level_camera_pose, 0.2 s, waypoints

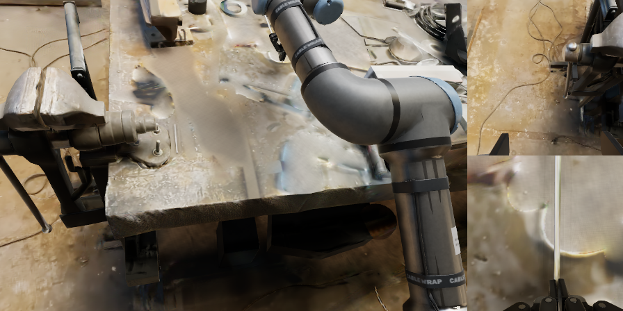R 262 665 910, -1 100 5, 98 0 20, 6. L -454 337 169, -16 88 45, 95 0 33, 88. Camera 712, 12 80 58, 99 -15 0
R566666477499600505598500520006 L387584292484588545595500533088

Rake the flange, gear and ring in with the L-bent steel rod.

R566667477499600505598500521000
